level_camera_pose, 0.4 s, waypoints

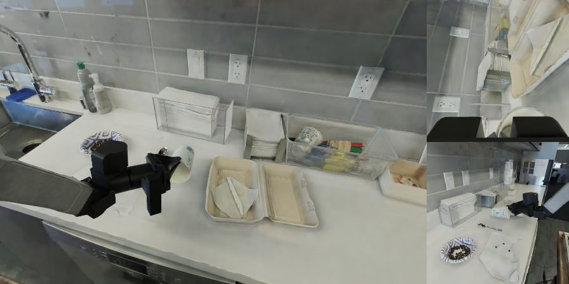R -97 437 473, 85 19 49, -7 96 -26, 5. Camera 564, 1 62 79, 100 -2 0
R476609368585519549493596474005

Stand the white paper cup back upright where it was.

R476603378573522565525580445003
